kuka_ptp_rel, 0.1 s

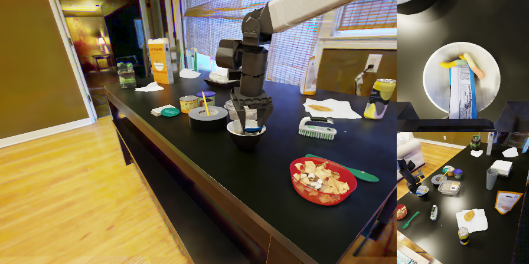R joints 14 137 118 -65 7 49, 446 119 85, 14 -10 -99, -58 -82 0, 38. Camera 157 510 324, 72 -53 -45, -61 -79 -6

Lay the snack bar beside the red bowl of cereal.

PTP_REL {A1 0.71, A2 -1.59, A3 0.30, A4 -1.79, A5 0.07, A6 0.82}
GRIP(30.1)
